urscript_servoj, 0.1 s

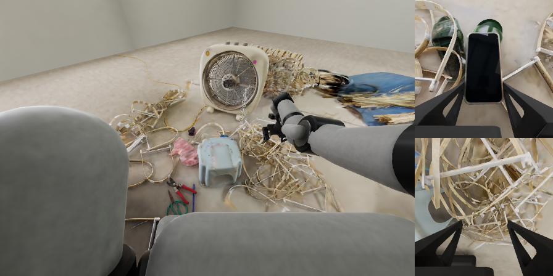R joints -42 -5 21 -39 -47 72 -43, 592 -285 186, 8 0 -100, 3 -100 0, 89. L joints -33 52 -73 -44 134 -8 19, 377 602 96, 26 55 -79, 91 -40 1, 74. Torso joints 23. Base. Camera 65 60 745, 70 0 -72, 0 -100 0
servoj([-0.7403, -0.0893, 0.3663, -0.6892, -0.8278, 1.2608, -0.7425]) # right
rq_move(3) # right
servoj([-0.5835, 0.9120, -1.2748, -0.7618, 2.3371, -0.1449, 0.3304]) # left
rq_move(45) # left
set_torso([0.023])
set_base([0.000, 0.000, 0.0000])

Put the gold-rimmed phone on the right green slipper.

servoj([-0.5378, 0.8006, -1.1583, -0.5732, 2.2867, -0.1065, 0.3237]) # left
rq_move(159) # left
set_base([0.000, 0.000, -0.0002])
